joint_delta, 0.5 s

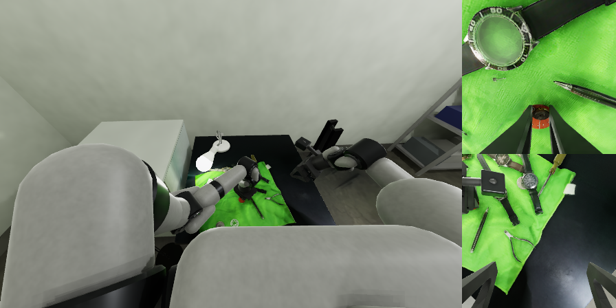R joints 14 60 14 -147 28 70 -35, 444 -224 210, 39 34 -86, 67 -74 1, 89. L joints -16 3 -45 -78 19 83 4, 422 -2 14, 0 0 -100, -69 -72 1, 16. Torso joints 624. Base. Camera 63 62 687, 70 0 -71, -1 -100 0

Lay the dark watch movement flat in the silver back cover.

L512509506460512524518496 B500500500
